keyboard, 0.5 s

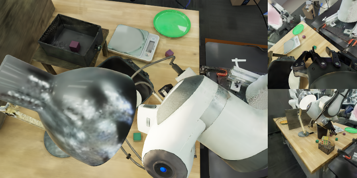R 156 550 247, 31 68 66, 67 34 -67, 54. Camera 691, 1 90 45, 100 -2 0

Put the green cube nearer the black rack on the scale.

> a41 r15 s57 k3 q13 l2 x1
